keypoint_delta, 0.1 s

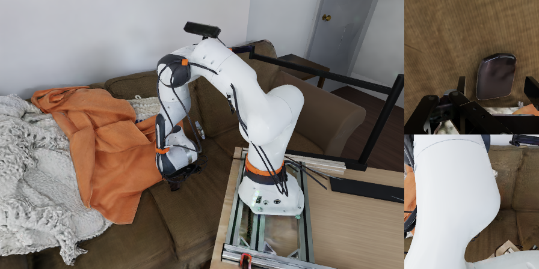R -130 989 946, -3 100 9, -96 0 -26, 73. Camera 1041, 0 59 80, 100 0 0

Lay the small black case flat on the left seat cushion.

R495515499496500497504500501
